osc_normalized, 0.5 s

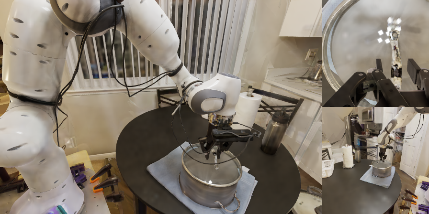R 557 -188 163, 0 0 -100, -88 47 0, 44. Camera 91 -482 628, 51 75 -43, 83 -56 1

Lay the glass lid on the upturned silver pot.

[0.000, 0.002, 0.000, -0.004, -0.001, 0.000, -0.25]
